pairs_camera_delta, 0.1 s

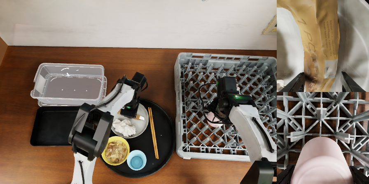R 345 90 835, 28 23 93, 67 65 -36, 62. L -36 98 946, -1 47 88, 24 -85 46, 44. Camera 913, 0 -44 -90

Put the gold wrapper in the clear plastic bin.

R: position x=+0 y=+15 z=+24 rotation rx=-0.7 ry=-0.3 rz=+0.7 grip=-12 | L: position x=+0 y=-10 z=+0 rotation rx=+0.9 ry=+0.5 rz=-0.2 grip=-1
